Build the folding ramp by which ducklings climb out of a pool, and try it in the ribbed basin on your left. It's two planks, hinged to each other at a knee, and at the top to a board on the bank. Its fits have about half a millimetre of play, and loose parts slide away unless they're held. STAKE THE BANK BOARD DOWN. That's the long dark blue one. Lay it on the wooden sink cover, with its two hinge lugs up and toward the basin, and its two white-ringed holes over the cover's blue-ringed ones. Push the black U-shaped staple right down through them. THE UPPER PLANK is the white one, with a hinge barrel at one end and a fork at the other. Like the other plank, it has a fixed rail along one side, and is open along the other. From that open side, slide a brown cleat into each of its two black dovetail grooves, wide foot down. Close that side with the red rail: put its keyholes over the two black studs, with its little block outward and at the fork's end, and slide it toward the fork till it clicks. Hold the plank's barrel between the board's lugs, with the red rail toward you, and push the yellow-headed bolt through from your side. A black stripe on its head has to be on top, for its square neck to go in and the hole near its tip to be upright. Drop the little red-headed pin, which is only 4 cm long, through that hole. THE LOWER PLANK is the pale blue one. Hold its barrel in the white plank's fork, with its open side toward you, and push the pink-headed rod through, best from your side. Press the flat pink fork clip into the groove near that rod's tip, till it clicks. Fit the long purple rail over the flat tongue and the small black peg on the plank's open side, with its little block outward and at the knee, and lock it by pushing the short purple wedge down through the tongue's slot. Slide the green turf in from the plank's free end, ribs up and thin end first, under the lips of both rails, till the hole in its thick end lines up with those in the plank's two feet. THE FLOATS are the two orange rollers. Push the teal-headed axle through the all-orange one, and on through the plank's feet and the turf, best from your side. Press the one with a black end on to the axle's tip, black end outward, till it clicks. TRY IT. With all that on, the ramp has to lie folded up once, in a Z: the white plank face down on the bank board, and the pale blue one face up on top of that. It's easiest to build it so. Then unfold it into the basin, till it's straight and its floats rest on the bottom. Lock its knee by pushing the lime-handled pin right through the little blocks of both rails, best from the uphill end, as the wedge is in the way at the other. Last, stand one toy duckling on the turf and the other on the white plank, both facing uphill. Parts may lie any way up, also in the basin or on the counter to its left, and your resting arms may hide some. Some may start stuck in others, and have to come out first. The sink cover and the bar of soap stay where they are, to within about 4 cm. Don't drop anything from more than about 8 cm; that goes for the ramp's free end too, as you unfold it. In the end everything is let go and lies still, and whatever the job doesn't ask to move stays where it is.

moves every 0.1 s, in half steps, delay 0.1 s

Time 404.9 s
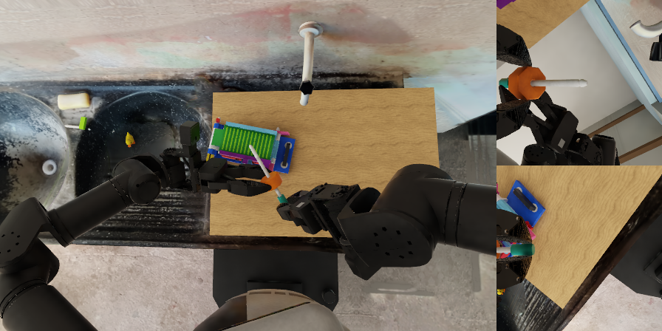C581 R511678252463593506423473442015e599566230 L506671264597481487477420445044e388637224

L506508489
L504506488
L504506488
L503506490
L503506490
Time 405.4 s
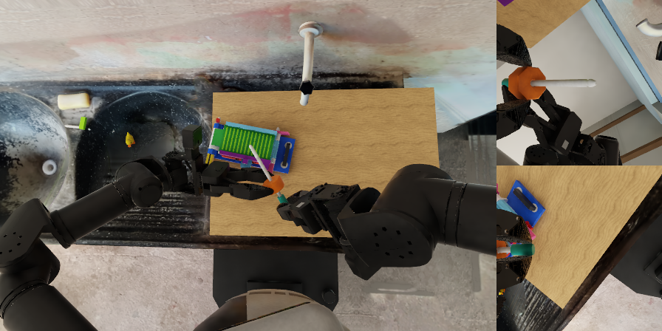C581 R511678252463593506423473442015e599566230 L507672262597481487477420445044e388638223

L503506490
L503506490
L503506492
L503506492
L503506490
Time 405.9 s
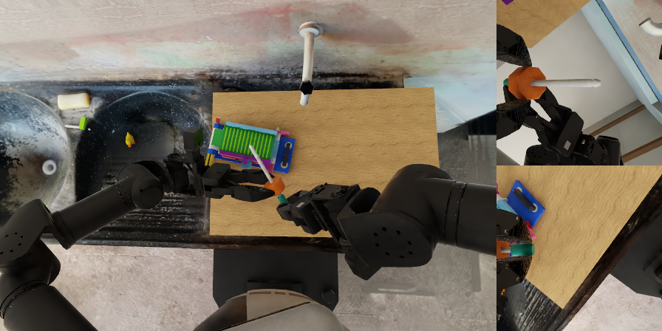C581 R511678252463593506423473442015e599566230 L507672261597481487477420445044e388638223

L503506490
L503506490
L503506490
L503506490
L503506490
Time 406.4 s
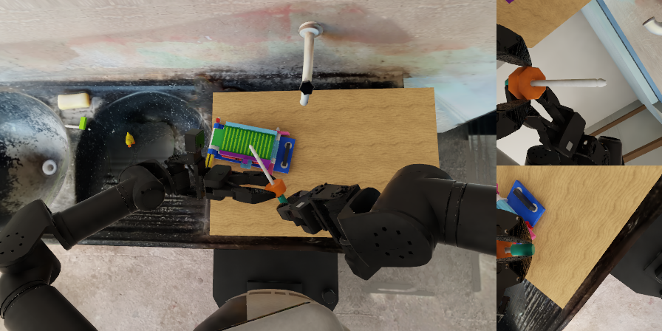C581 R511678252463593506423473442015e599566230 L508673260597481487477420445044e388639223

L503506490
L503504492
L501504494
L501504494
L501504494
L501504494
L501504496
